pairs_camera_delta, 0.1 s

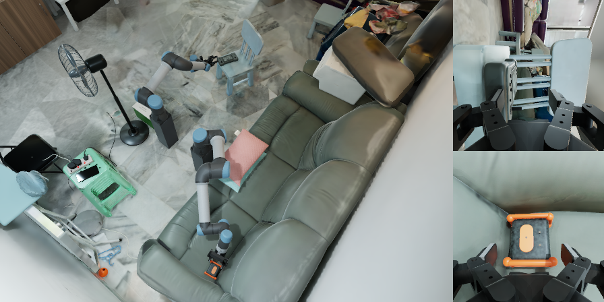R -74 779 2116, -27 83 49, -89 -41 21, 85. L -103 -953 3193, 89 -41 19, -1 -44 -90, 59. Camera 2771, 0 -45 -89

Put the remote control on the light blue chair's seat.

R: rotation rx=+0.0 ry=-0.1 rz=+0.0 grip=+1 | L: position x=+7 y=-1 z=+3 rotation rx=-0.1 ry=-0.1 rz=+0.1 grip=+1
